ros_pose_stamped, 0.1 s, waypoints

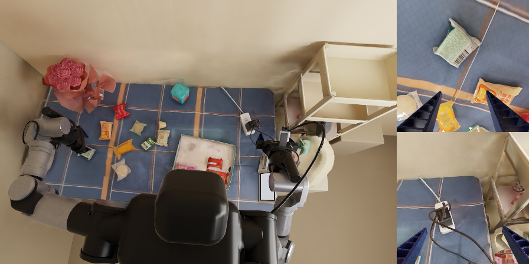R 392 -352 231, 83 0 -55, 1 -100 0, 103. L 322 516 99, 1 -3 -100, 93 36 0, 64. Camera 73 -32 1234, 29 1 -96, 7 -100 1
right_pose: {position: {x: 0.3923, y: -0.3520, z: 0.2309}, orientation: {x: -0.881, y: -0.003, z: -0.474, w: 0.001}}
right_gripper: {position: 0.1034}
left_pose: {position: {x: 0.3218, y: 0.5159, z: 0.0986}, orientation: {x: 0.568, y: 0.823, z: -0.008, w: 0.014}}
left_gripper: {position: 0.0636}

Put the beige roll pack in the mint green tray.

right_pose: {position: {x: 0.3925, y: -0.3518, z: 0.2310}, orientation: {x: -0.880, y: -0.003, z: -0.474, w: 0.001}}
left_pose: {position: {x: 0.3337, y: 0.5079, z: 0.1021}, orientation: {x: 0.488, y: 0.872, z: -0.012, w: 0.022}}
left_gripper: {position: 0.0638}
